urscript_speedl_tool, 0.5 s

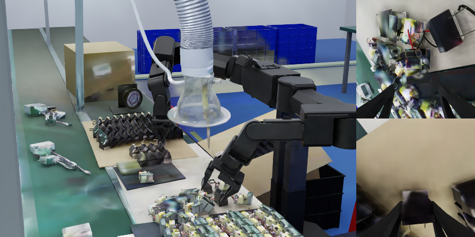R -62 696 2001, 0 100 -2, -17 -2 -98, 40. L 103 662 1424, -48 87 11, 85 49 -18, 63. Camera 728, 0 29 96, 100 0 0

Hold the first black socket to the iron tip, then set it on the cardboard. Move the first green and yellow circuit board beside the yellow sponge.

speedl(in_tool([-0.002, 0.000, 0.001, -0.01, -0.01, 0.02]), a=5) # right
rq_move(104) # right
speedl(in_tool([-0.001, 0.000, 0.000, 0.00, 0.00, 0.00]), a=5) # left
rq_move(89) # left
